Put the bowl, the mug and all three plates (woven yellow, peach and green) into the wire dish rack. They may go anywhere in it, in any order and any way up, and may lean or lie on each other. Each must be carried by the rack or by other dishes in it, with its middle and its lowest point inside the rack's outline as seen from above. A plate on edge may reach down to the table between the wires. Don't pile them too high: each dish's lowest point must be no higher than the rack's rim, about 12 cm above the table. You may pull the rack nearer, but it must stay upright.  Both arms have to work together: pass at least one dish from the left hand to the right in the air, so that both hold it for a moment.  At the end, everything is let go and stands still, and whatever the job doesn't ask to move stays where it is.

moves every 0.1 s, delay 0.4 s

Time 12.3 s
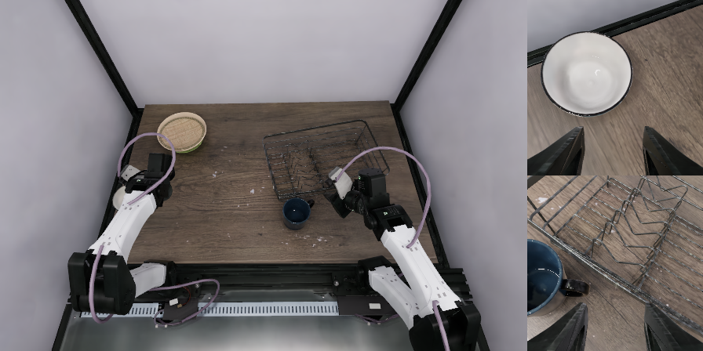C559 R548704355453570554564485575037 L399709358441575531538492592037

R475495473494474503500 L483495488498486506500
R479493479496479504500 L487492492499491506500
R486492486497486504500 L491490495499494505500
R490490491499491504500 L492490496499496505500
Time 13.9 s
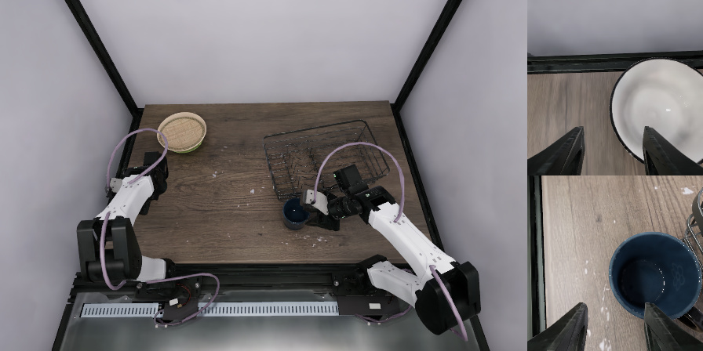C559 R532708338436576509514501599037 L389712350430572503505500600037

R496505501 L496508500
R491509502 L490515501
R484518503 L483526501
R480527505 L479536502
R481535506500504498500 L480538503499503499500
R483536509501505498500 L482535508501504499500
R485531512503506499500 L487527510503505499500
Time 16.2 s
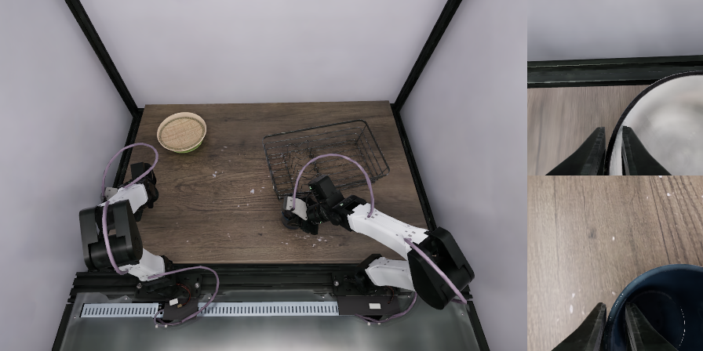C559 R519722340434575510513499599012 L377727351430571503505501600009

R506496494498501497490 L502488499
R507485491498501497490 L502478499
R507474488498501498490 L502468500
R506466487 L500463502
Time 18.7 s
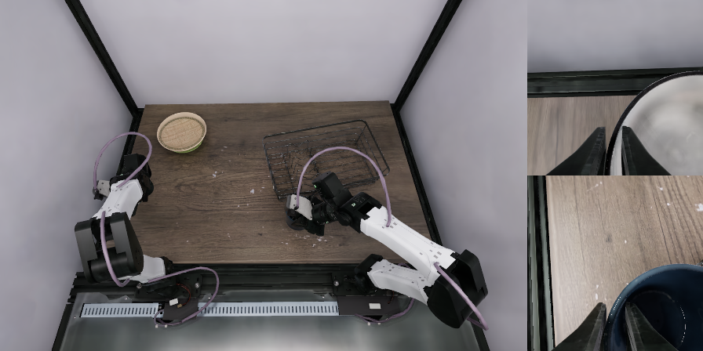C559 R521709335437577510515500599012 L377716351431572503505500600009

R501502498 L500503499
R501502498
R501502498
R501502498
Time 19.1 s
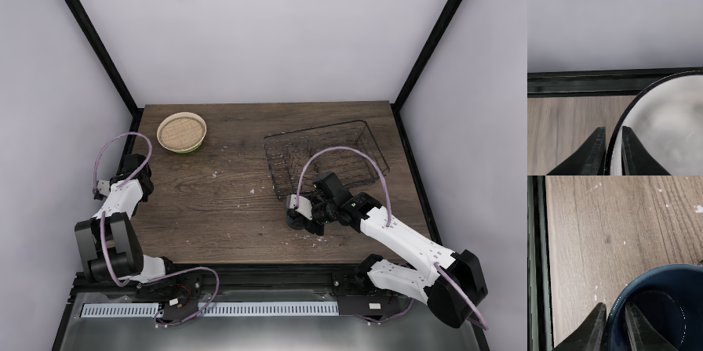C559 R521709335436577510515499599012 L377716351431572503505500600009

R501502498
R501502498
R501502498
R501493498 L507494501
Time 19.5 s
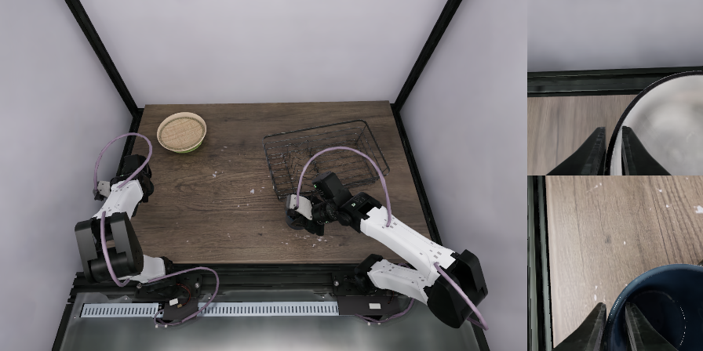C559 R521709335436577510515499599012 L377716351431572503505500600009

R501484498 L513488503
R501465499 L525475505
R499446500 L534462507500500499492
R503427512501508500490 L545447511500512498492
R510423520500516499490 L553443508498524496492
R527449540496527496490 L564448504495535494492
R542478559492537492490 L572453504494541493492
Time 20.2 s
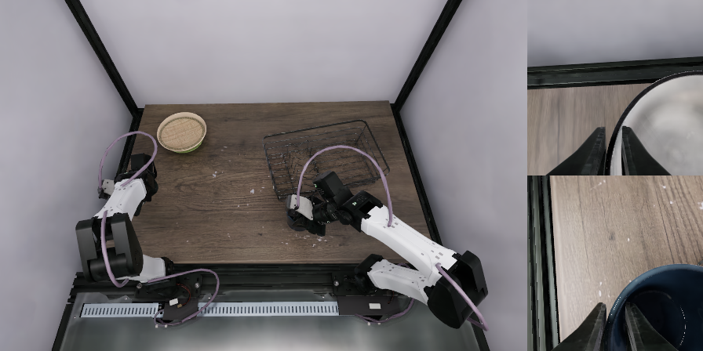C559 R522704334437577509515500599012 L384713353431573506509501600009

R553505574491543491490 L581468508492546492492
R555514578491544491490 L586482510491548493492
R552508580495543494490 L588494511491548495492
R549500585500543496490 L589496513493549495492
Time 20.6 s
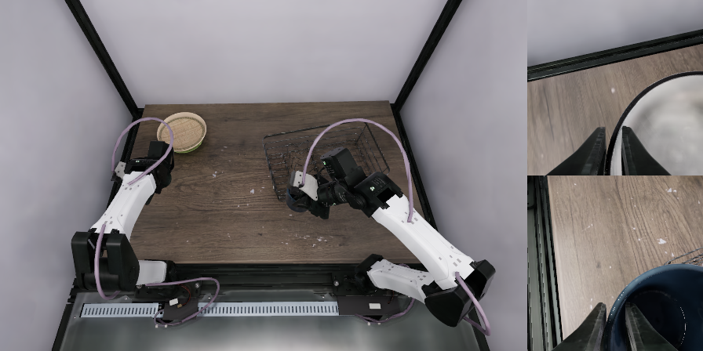C559 R526682347438575524535498594012 L406695360440574531543497590009

R549495590504544498490 L591495517496549495492
R550495592506545498490 L594494523499549494492
R551494591506545498490 L597493527501550494492
R551493589507545498490 L600493528502551494492
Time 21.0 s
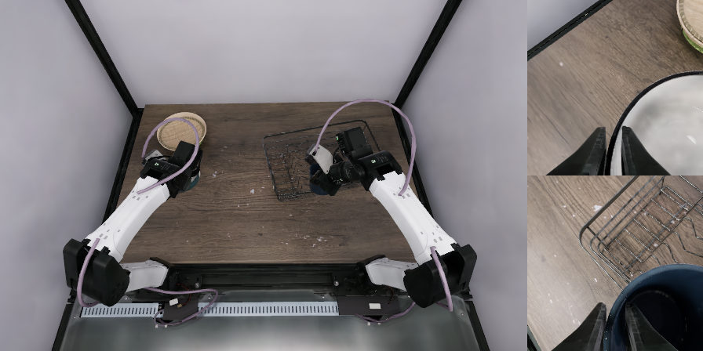C559 R541689368456582537568503573012 L432694363461578549580503560009

R549492583508543499490 L601491527503551494492
R549491577509541499490 L601488527505551493492
R546490568509537499490 L597486525506549493492
R544489562509535498490 L592484523507546492492
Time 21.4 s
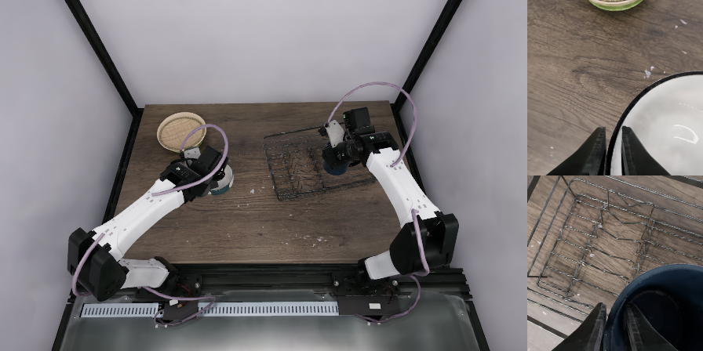C559 R553691392474583550590502544012 L456696368486580558598504518009

R540488553508531498490 L585483520508542491492
R537488546508528498490 L579481518508539491492
R533488537507524498490 L570480514508534491492
R531489531507521497490 L564478513507531490492
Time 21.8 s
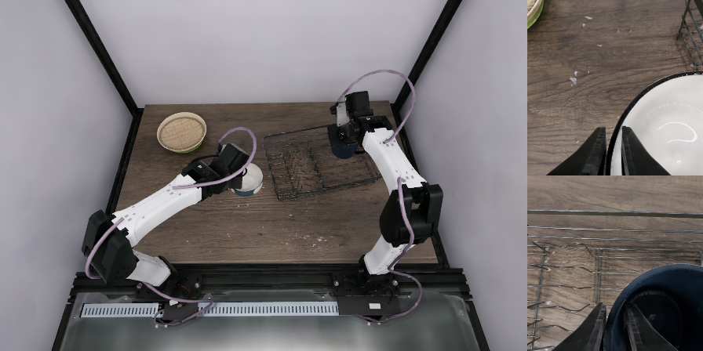C559 R561693408487581557598502520012 L477698373508580560598504481009

R526488522506517497490 L556478510506527490492
R522488516506513496490 L553482506504524490492
R519487512505511496490 L544484503503519490492
R518486512505510496490 L533483501503514491492
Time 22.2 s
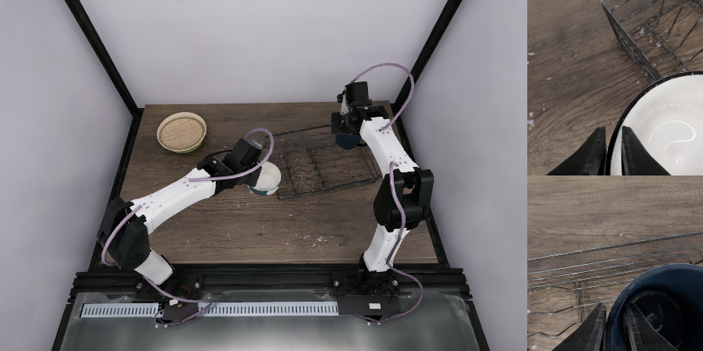C559 R566694417496580559600502503012 L491698378523578559590507456009

R518486512505509496490 L525483500502511491492
R518488511505509496490 L522483501502509492492
R516491508504508496490 L522483501502508491492
R513495505503507497490 L521483501502508491492
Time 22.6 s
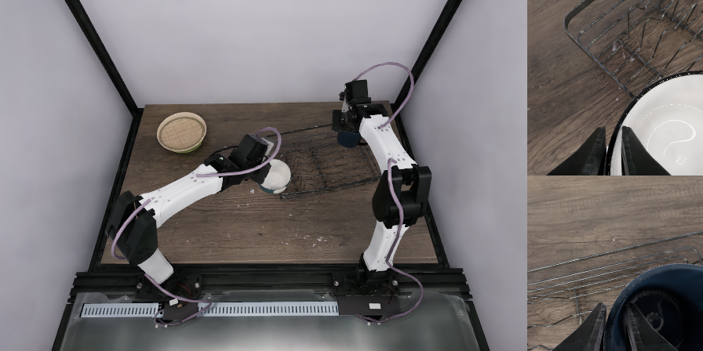C559 R567694419498580560600502499012 L499698380532576556583506445009

R508497503502504498490 L519484501501507492492
R504498503 L516486501501505493492
R501498502 L511491500500504495492
L505497499
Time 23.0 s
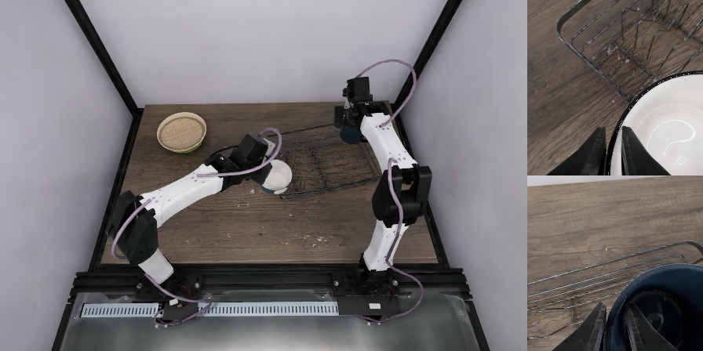C559 R571691421504578562600500493012 L500697379535576556581505442009

L500502498
L499503499
L498502499
L498503499
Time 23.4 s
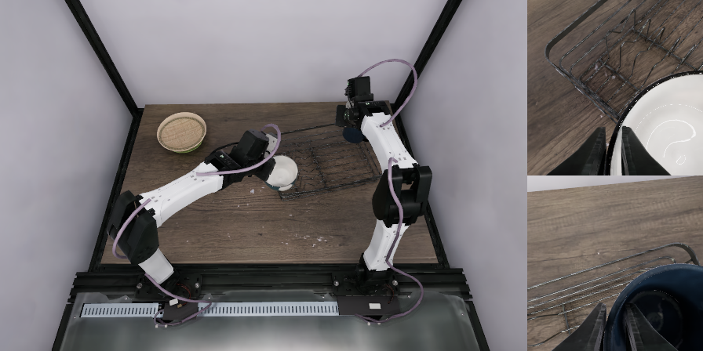C559 R572691422506577563600499491012 L505693380543572555578500438009

L498502499
L498502500
L497502500
L497502500
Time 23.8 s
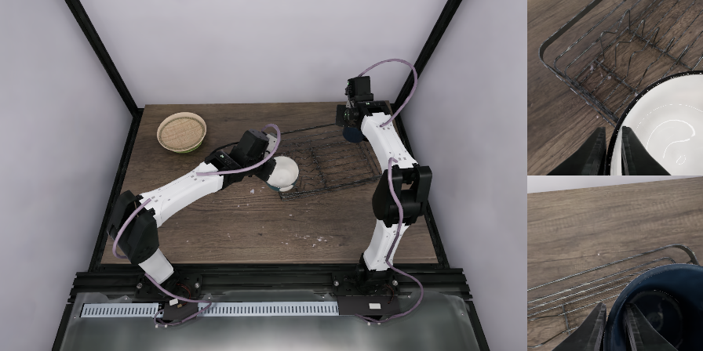C559 R572691422506577563600499491012 L505693380543572554578500438009

L498502499
L498502499
L498502499
L498502499
L498502499
L499502499
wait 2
R501507500
R503514501
R505528502
R507544501
R505554498497499499490
R502555498
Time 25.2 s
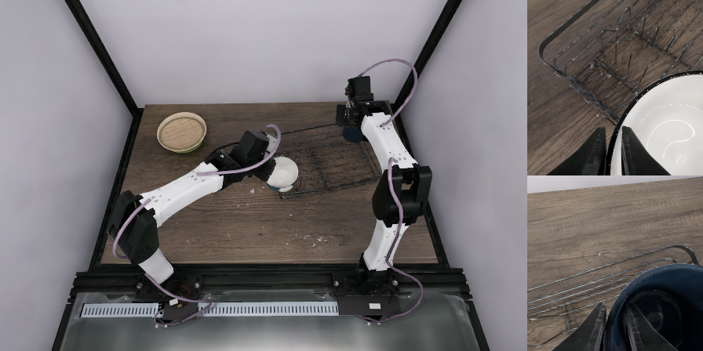C559 R572690422506576564600500491012 L505694380543573554578500438009

R500548500
R498544501
R499539501
R499535500
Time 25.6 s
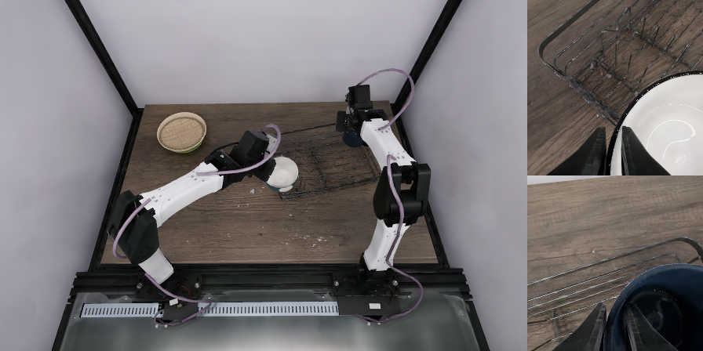C559 R574702422506577563600500490012 L505694380543573554578500438009

R499530499
R499527497
R499522496
R499518495
